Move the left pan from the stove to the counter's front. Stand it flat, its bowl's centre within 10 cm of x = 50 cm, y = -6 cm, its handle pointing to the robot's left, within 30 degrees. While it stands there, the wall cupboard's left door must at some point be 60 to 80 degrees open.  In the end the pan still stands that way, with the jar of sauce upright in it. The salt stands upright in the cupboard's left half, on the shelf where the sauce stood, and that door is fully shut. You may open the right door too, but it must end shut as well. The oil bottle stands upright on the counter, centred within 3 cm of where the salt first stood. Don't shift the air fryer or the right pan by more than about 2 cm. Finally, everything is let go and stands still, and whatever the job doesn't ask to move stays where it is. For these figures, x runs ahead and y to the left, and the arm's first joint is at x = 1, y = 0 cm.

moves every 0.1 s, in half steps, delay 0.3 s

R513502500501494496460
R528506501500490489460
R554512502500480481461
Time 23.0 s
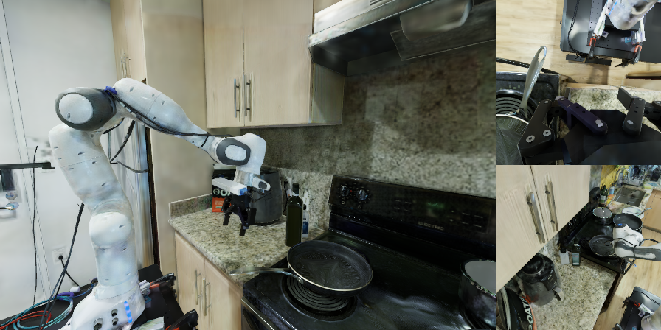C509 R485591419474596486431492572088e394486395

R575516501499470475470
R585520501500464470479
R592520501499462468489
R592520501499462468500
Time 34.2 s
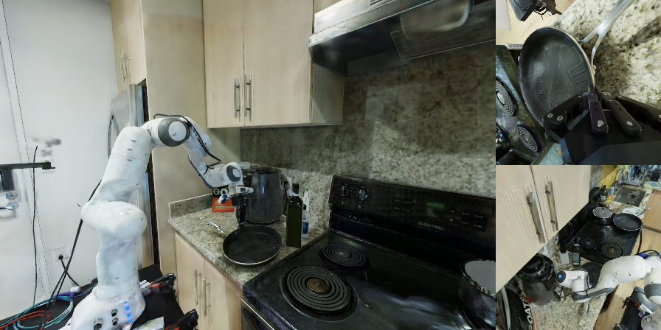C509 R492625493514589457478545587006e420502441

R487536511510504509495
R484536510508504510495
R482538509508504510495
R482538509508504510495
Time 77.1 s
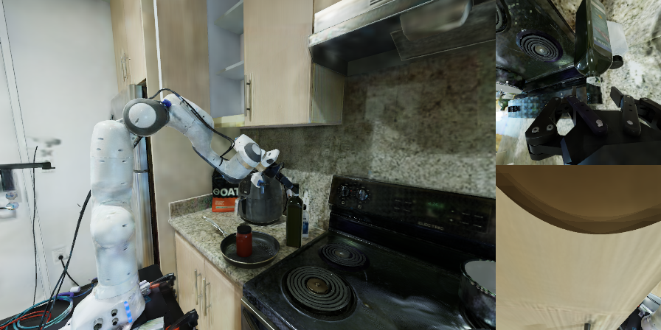C509 R554569482573568510486501599066e417491415

R529520511
R525518510
R520514508
R517510507
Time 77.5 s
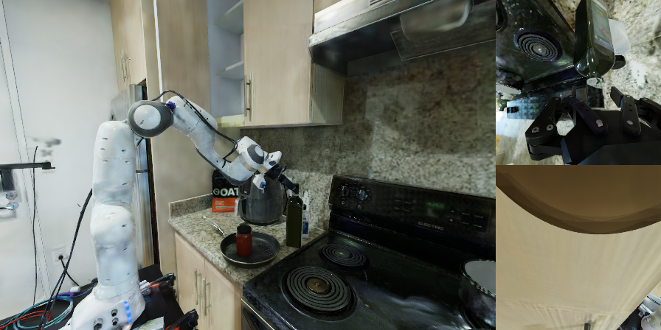C509 R557571482573568510486501599066e420492417

R515508505
R513506506
R513508506
R511508507
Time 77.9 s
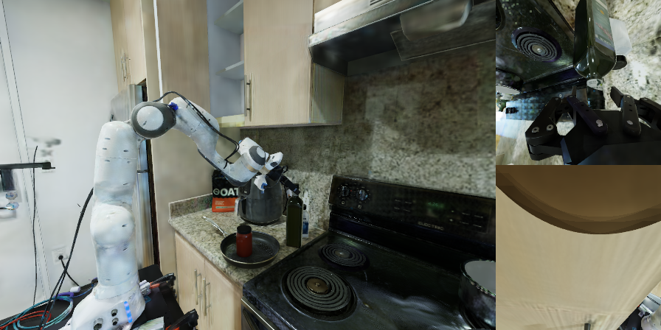C509 R558572483573568510486501599066e421493417

R508506505
R505504502
hold
hold
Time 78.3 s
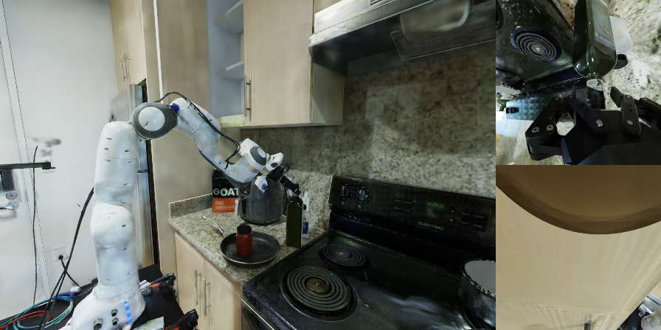C509 R559572483574567510486500599066e422493418

R497496499
R496498499
R496498499
R496498499
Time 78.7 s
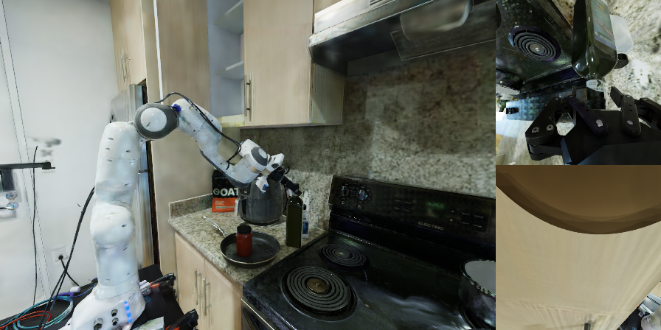C509 R560573484574567510487500599066e423494419

R496498499
R496498499
R496498499
R496498499
R496498499501500502460
R496498499501500502460
R497500497501500502460
R497500497501502502460
R497502497498500501460
R497502497498500501464
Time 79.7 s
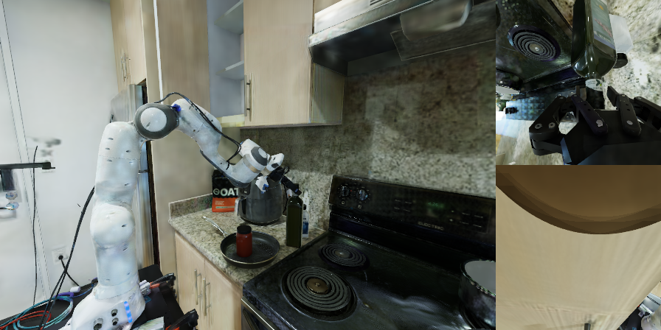C509 R560572484574566510486500599050e423494419

R497502497498500501470
R497502497498500501471
R497502497498500501471
R497502497
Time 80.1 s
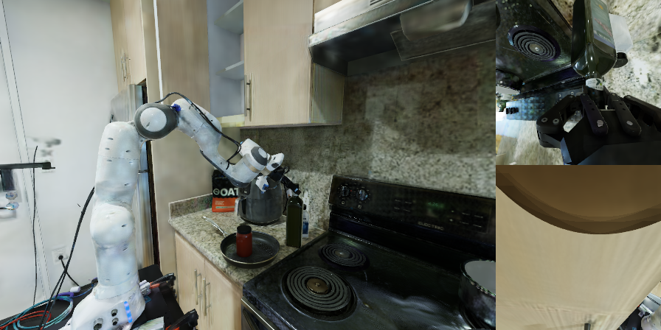C509 R560572484574566510487499599030e423494418

R497502497
R497502497
R497502499
R497486499
R500468500
R501440496
R504412492
R499404475501494496490
R497398456504488492490
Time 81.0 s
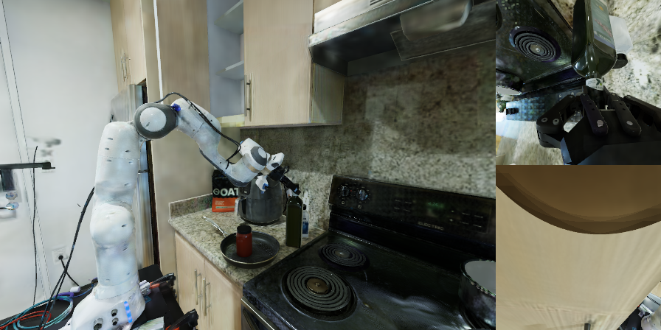C509 R560572484573568510487500599029e422493418

R497410444505486490490
R495422438506484487490
R499444456506488487490
R504460477508490487490
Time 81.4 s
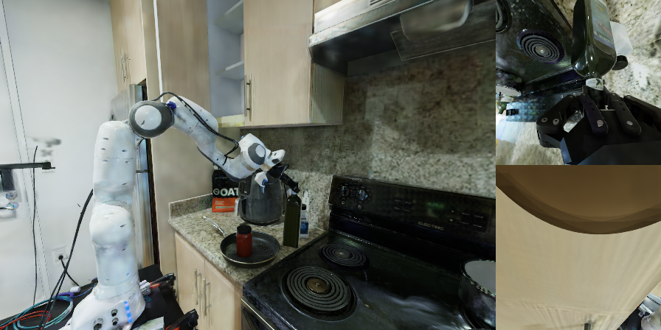C509 R558569480570571510485502599029e420492416

R511470496508494487490
R516472509510494486490
R524460513510496486490
R525466510510498486490
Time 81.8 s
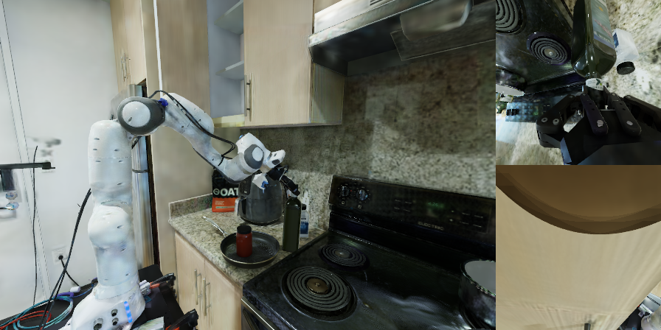C509 R555571471568572512480503598029e416490412

R525474510510500488490
R524480508510500488490
R524480508509500490490
R522486509509500490490
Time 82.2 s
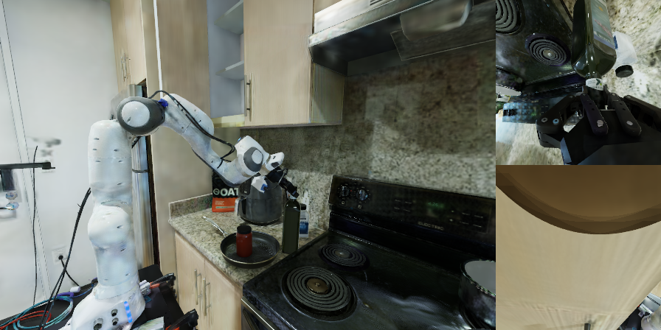C509 R554572471569571513478503598029e416490412

R520492508507500491490
R518498508508500493490
R515502507508500493490
R516502509507500495490
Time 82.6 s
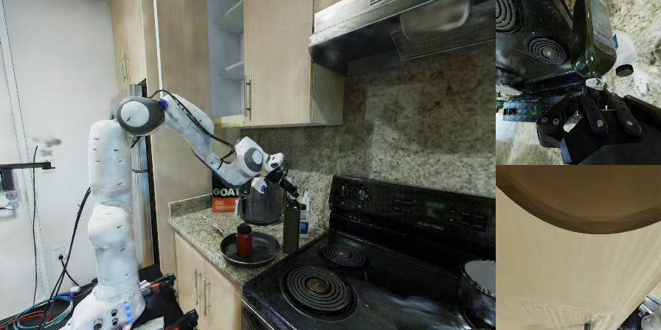C509 R554572471570570514478503598029e416490412

R516502509507500495490
R516502509507500495490
R516502509507500495490
R516502509505500496490
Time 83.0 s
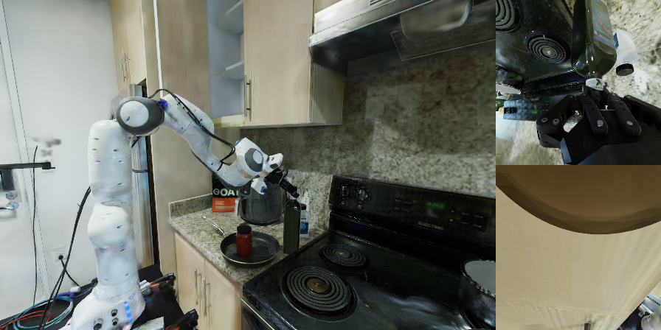C509 R554572471571569515478502597029e416490411

R516502509506502498490
R515502512
R515502512
R513502512
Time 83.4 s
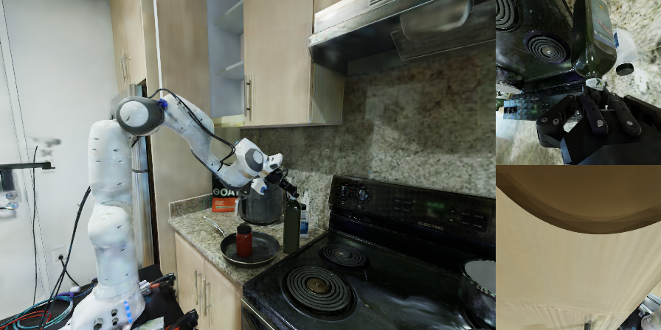C509 R554572471572568515478502597029e417490411

R510502509
R506502506
R503502501
hold
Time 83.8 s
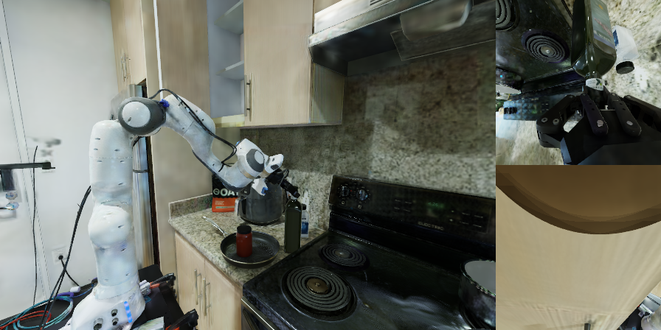C509 R556572472572567516478500598029e418491412

R497502497
R497502497
R497502497
R497502497
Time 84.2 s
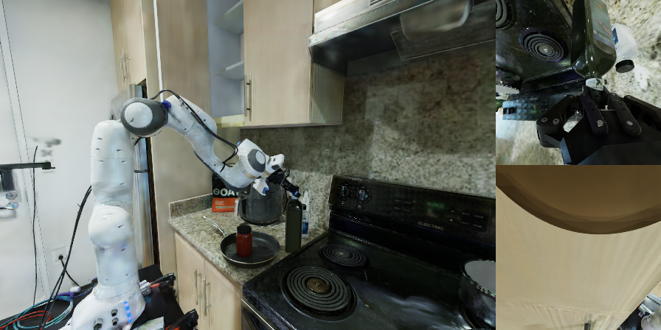C509 R557572472573567516479500598029e419491413

R497502497
R497502497
R497502497
R497502497
R497502497500500500540
R495502498500500500540
R495502498500500500540
R495498498500500500535
R488490496499500498526
R479486495499500498517
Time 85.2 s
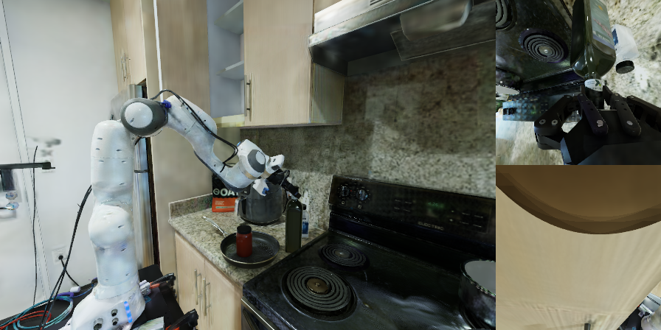C509 R556573472572567516479500598042e419491413

R449482495501500497509
R422476496
R411472496501502496500
R420476520502504493500
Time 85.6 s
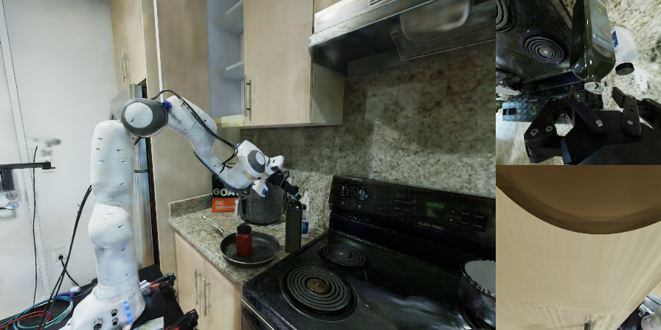C509 R555574472572567516478500598072e418491412

R433484543502506489500
R446492568502508487500
R466494553500508489500
R475494560502508489500
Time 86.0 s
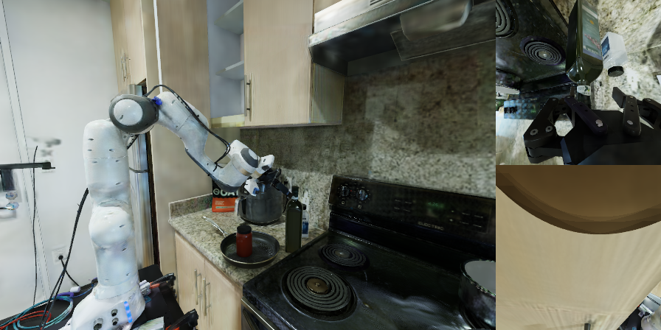C509 R546572475574565517478500598072e413489410

R483490566503508486500
R484490580502508482500
R492490571502506487500
R496498578503506484500
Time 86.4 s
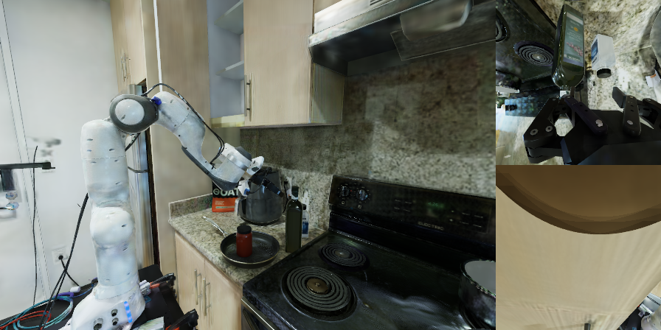C509 R539574484577562515481500598072e410489411

R500506583502508482500
R502510582503508480500
R520530578504512475500
R536546566503514473500
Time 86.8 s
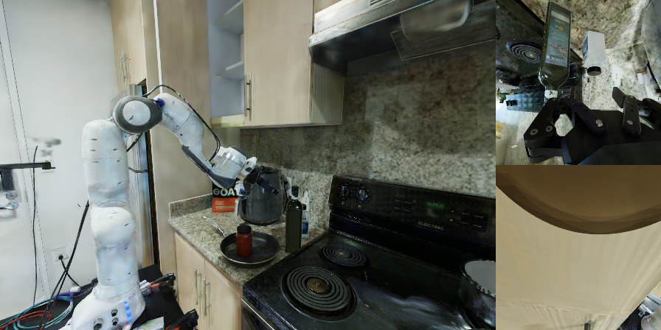C509 R535574494582556513484500599072e411489414

R546548549504512475500
R550548537503512480500
R549540525502510482500
R547532519503508484500
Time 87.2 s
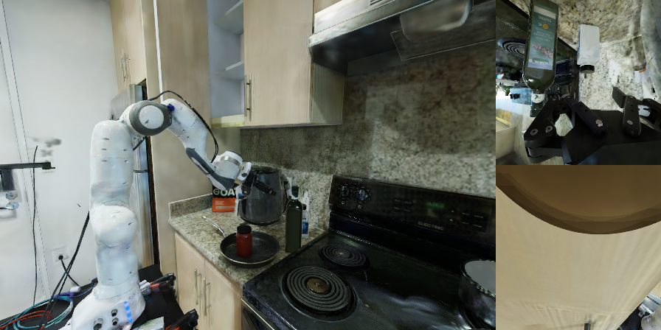C509 R535579503588546509490501599072e415491421

R540524515501506485500
R533520516502506487500
R526514514502504489500
R523512515501504491500
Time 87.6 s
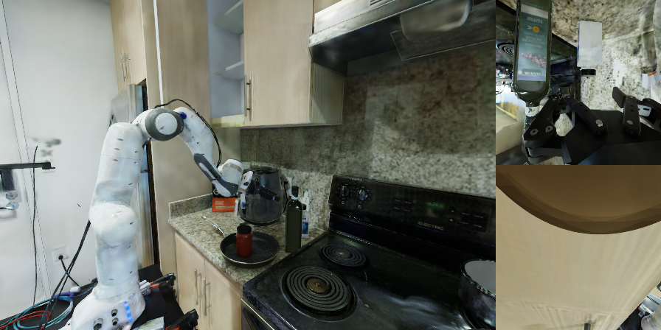C509 R541586505592539504495501600072e421495428

R522510513502504493500
R521510512502504493500
R521510512501504491500
R517508513500502494500
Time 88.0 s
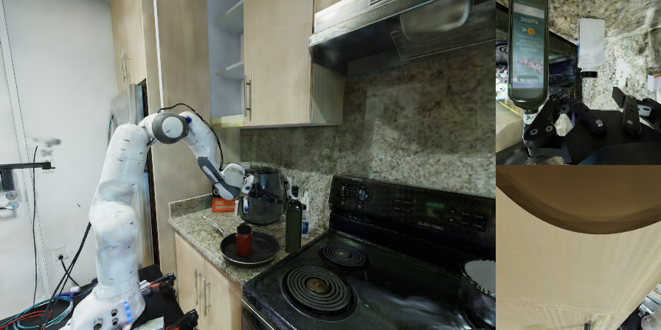C509 R544590505594535502497500600072e424498431

R513504512
R510498511
R508494510
R508494510
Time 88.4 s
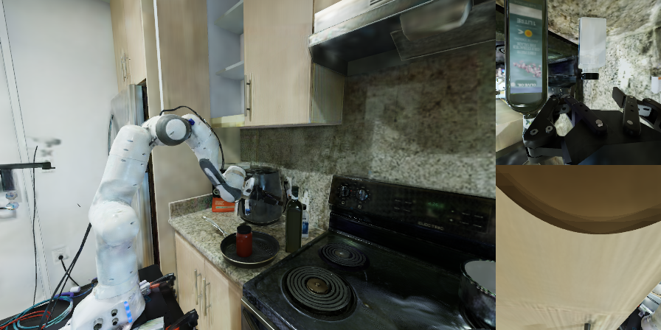C509 R546592505595532501499500600072e425499433

R507496508
R507498508
R505500507
R501500504
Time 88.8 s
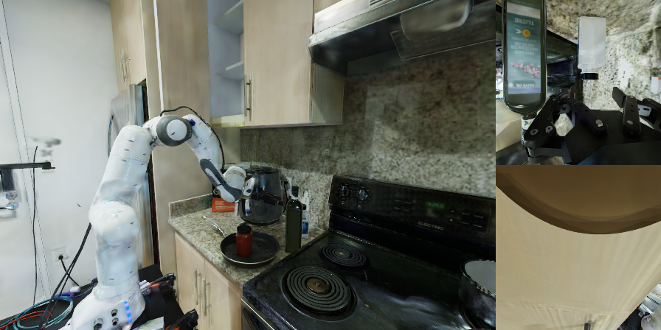C509 R546591506595532501499500600072e426500434

hold
hold
hold
hold
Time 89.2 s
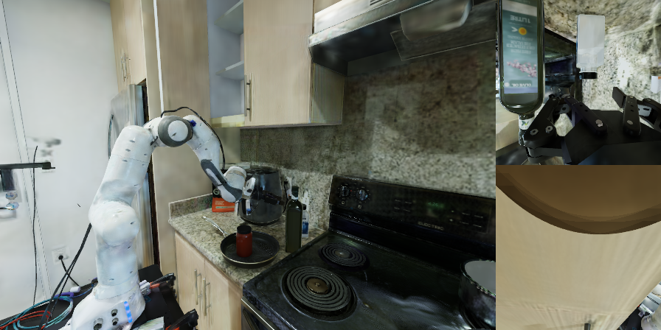C509 R547591507595531501499500600072e426501434

R516506498499498498500
R533512499
R561522499501498496500
R582532498501498496500
R578532499
R578534504502496499500
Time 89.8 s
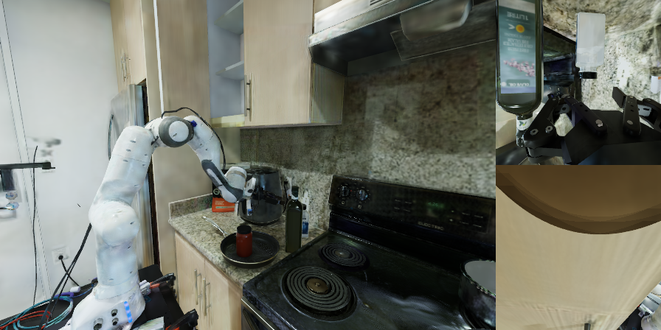C509 R549591507595530502498501600072e427501435

R571532508
R567528510503496503500
R550520510503496503500
R544518510503496503500
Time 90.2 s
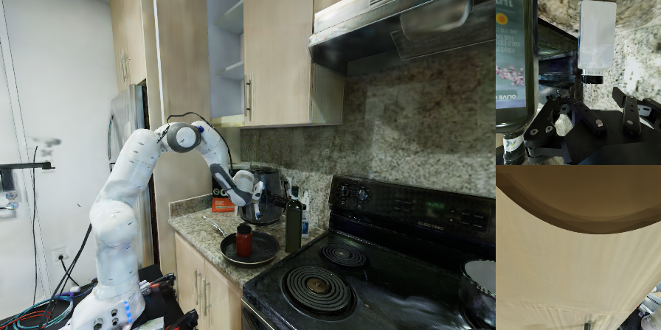C509 R559595506596526501498502600072e433506438

R538516510503496503500
R534516507504496505500
R532514506504496505500
R529514504502498506500
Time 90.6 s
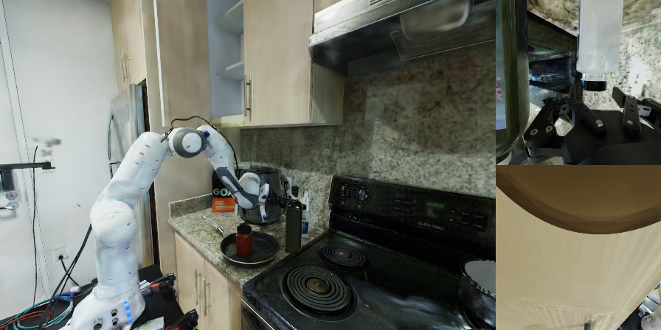C509 R567597507597526502498501600072e438511439

R527512503
R525512504
R523514504
R518512502
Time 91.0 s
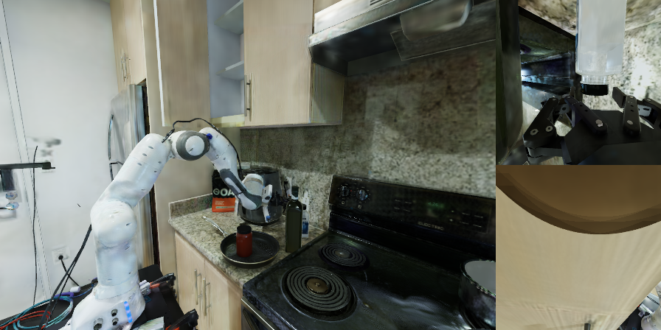C509 R570598507597526502498501600072e440513440

R513510502
R509508501499496504500
R504506501499496504500
R504506501499496504500
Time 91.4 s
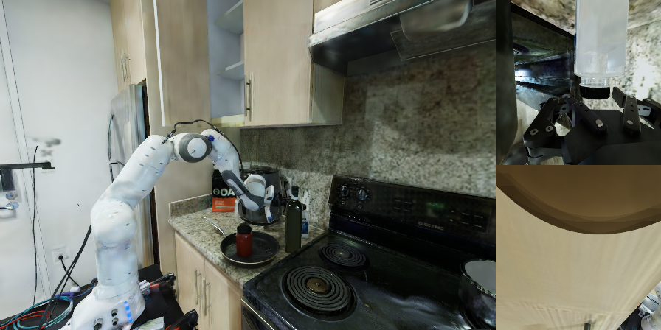C509 R573599507597526502498500600072e442515441

R504506501499496504500
R504504499
hold
hold
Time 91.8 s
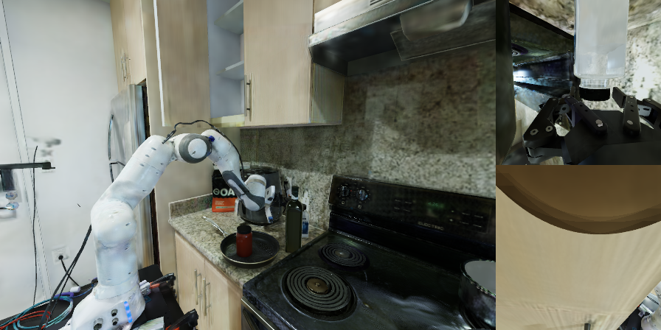C509 R573599508596526503497500600072e442516441

hold
hold
hold
R498500501500500500460
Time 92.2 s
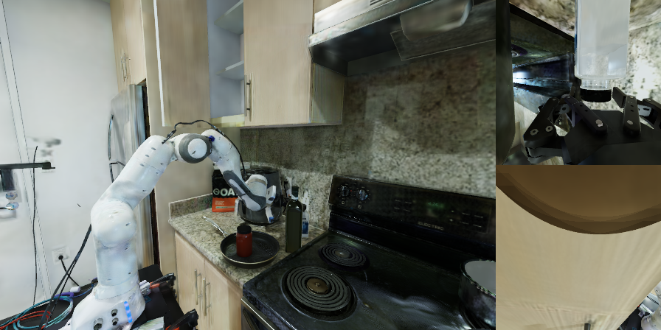C509 R574600507596527504496500600072e442516441

R498498501500500500460
R498498501500500500460
R498498501500500500460
R500500500500500500460
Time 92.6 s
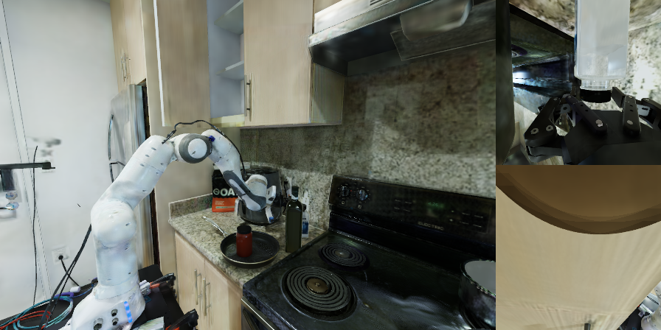C509 R574600507596527504496500600065e442516441

R500500500500500500460
R500500500500500500460
hold
hold
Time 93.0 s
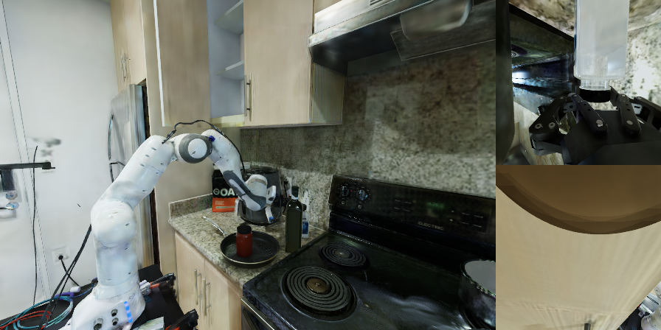C509 R574600507596528504496500600054e442516441

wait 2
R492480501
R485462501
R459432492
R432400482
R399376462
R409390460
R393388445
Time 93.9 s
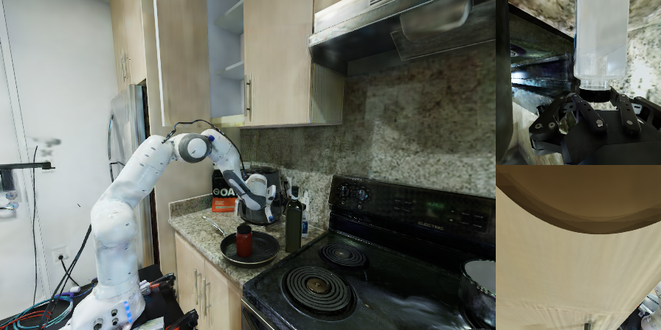C509 R573599508596528505495500600054e441514440

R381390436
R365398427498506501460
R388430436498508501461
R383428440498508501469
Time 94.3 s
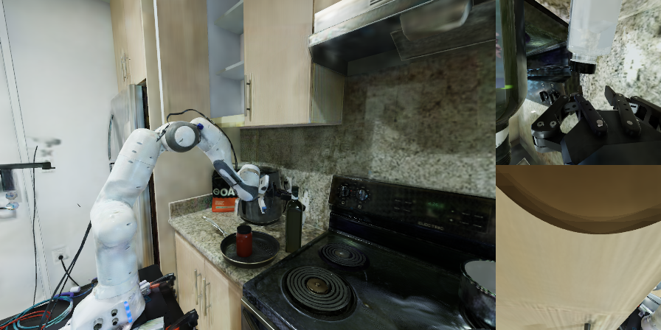C509 R563584507596527507493499600043e432504434

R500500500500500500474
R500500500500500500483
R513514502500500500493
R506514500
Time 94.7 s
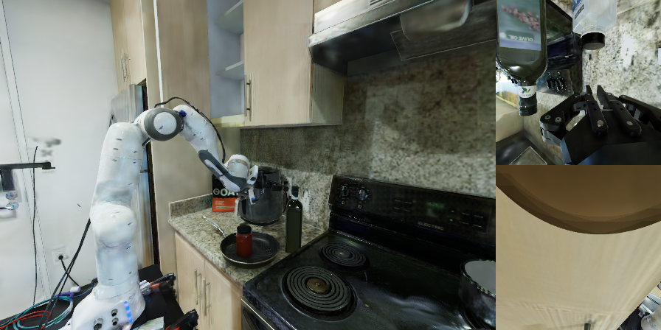C509 R550572503596527507493499600012e421495426

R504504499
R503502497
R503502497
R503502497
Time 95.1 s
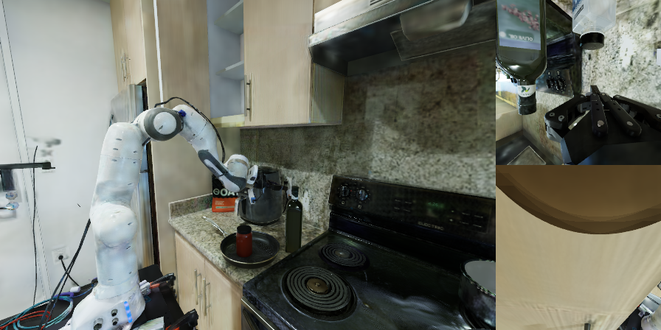C509 R551573503596527507492500600000e421495426

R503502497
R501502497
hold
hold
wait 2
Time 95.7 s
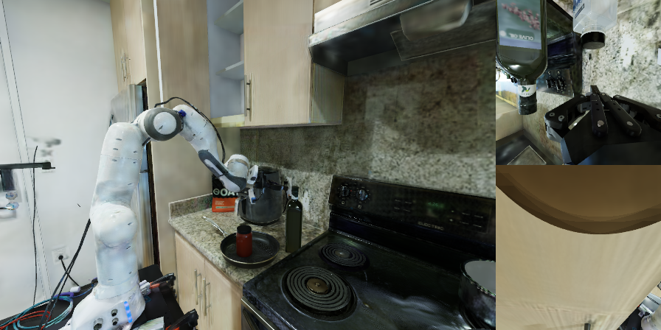C509 R551573503596527507493500600000e421495426

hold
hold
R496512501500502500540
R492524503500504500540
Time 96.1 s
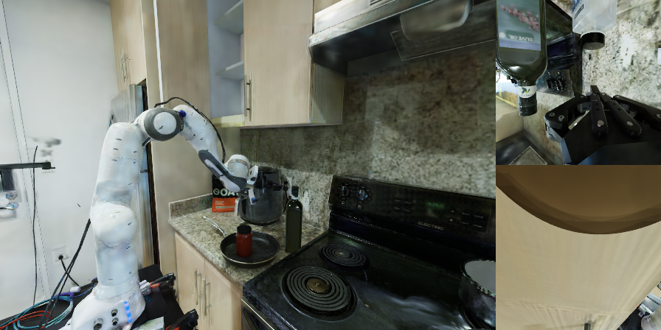C509 R551573503596527507493499600000e421495426

R484548504499506498540
R477566506499510496540
R472578506498512494540
R466582506495514493540
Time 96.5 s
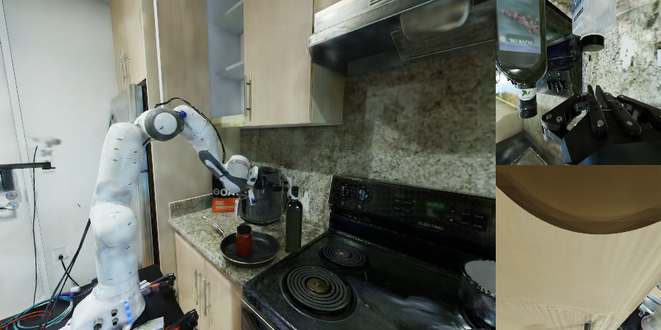C509 R551575503596528507493498600016e422496427

R467582503495514493535
R468578501497514492526
R504562494498512494518
R537544491498510494509
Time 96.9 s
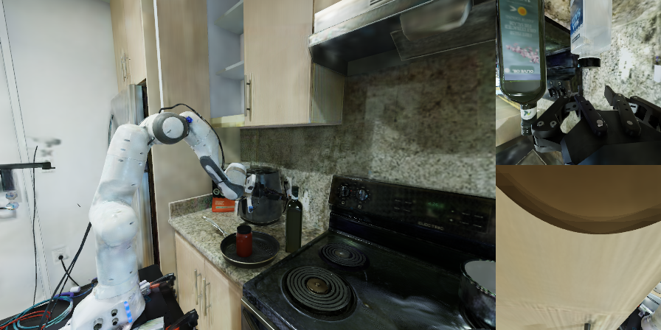C509 R548586505596527503497499600050e425499432

R560526489499508496500
R557510492499506496500
R554506497
R546508503
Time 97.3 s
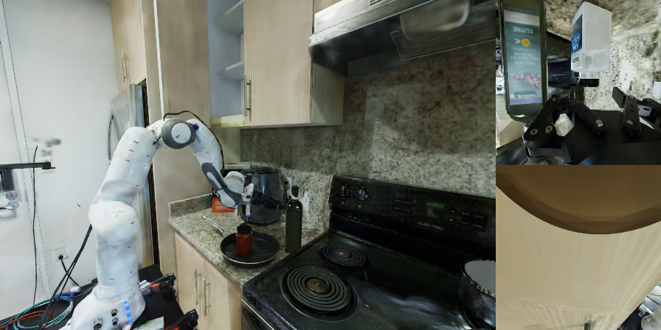C509 R548597505597526499501500600072e428503437

R542508504
R537508504
R533508503
R529506502
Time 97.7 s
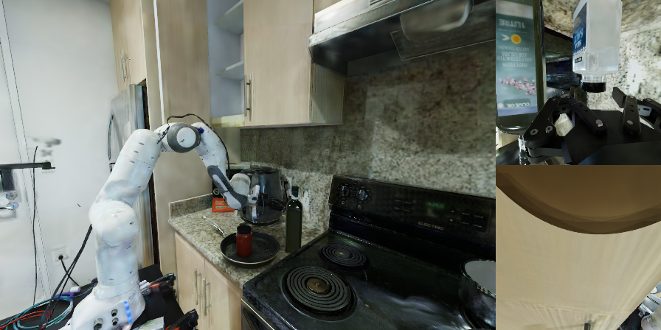C509 R556598504597525497503500600072e432506439

R524506502
R524506502
R524506502
R520504501
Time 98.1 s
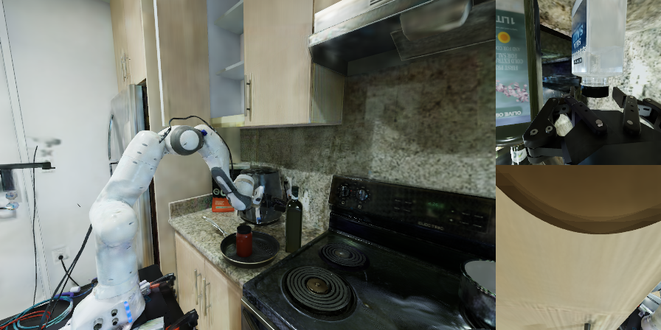C509 R560599504597524497503499600072e435509440

R513502502
R507500502
R503500501
hold
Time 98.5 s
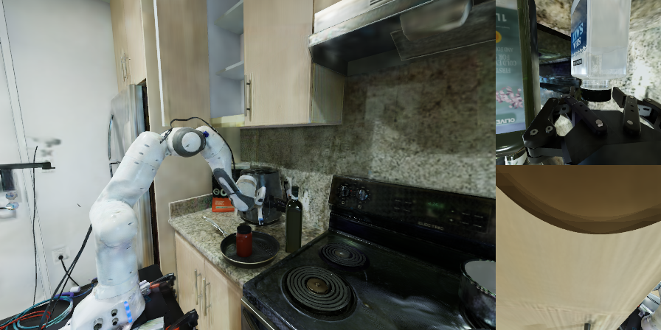C509 R563600504597524497503499600072e436510440

hold
hold
hold
hold
